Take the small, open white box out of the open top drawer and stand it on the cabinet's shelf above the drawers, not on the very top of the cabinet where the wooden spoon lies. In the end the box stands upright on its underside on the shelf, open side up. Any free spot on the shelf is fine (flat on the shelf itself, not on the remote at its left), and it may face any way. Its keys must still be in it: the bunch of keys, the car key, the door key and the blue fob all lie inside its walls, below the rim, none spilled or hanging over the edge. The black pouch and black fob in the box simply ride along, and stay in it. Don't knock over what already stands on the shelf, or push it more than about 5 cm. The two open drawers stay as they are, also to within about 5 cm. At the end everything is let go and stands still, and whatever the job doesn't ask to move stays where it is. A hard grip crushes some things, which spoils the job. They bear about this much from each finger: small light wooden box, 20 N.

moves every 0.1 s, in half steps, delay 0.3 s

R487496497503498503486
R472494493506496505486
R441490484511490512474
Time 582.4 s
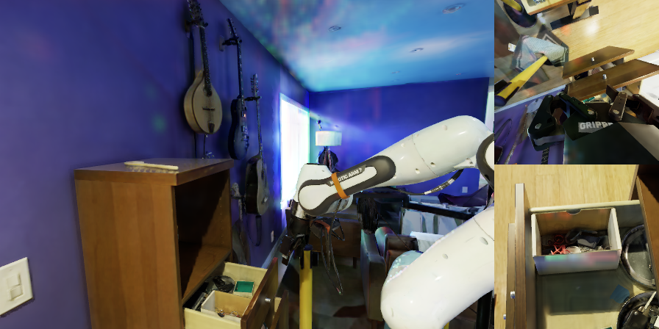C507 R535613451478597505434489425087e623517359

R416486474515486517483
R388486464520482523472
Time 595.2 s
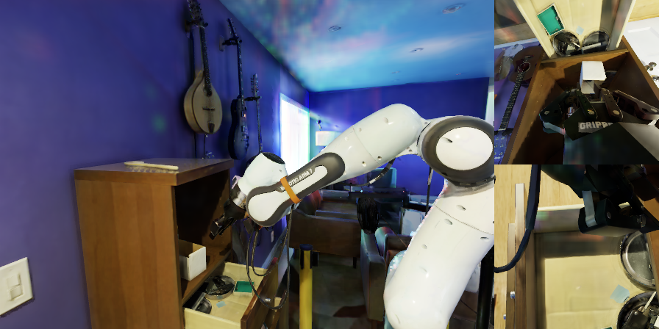C507 R470585451445577533448500415036e600509370

hold
hold
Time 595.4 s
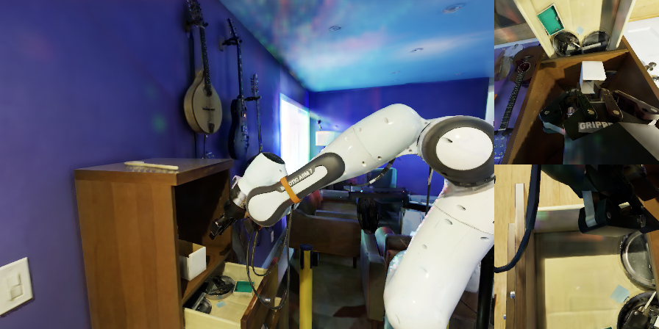C507 R470585451445577533448500415036e600509370

hold
hold
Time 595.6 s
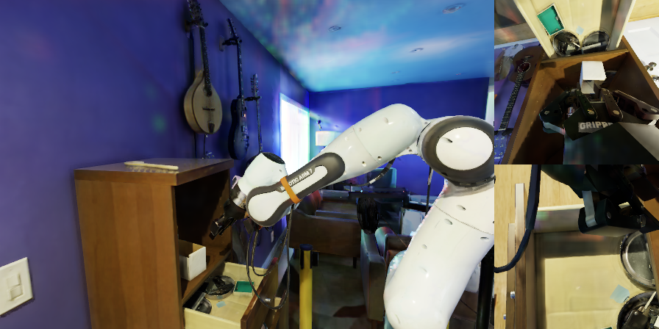C507 R470585451445577533448500415036e600509370

done
